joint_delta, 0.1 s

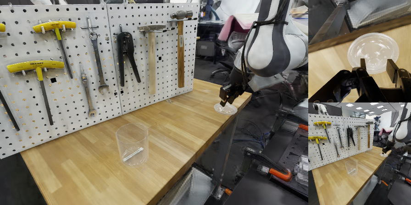R joints -18 29 1 -161 -2 206 -2, 387 -105 42, 27 -6 -96, 24 97 1, 38. Camera 116 529 395, 66 -57 -49, -66 -75 -3

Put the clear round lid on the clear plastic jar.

R508511494507506505496500
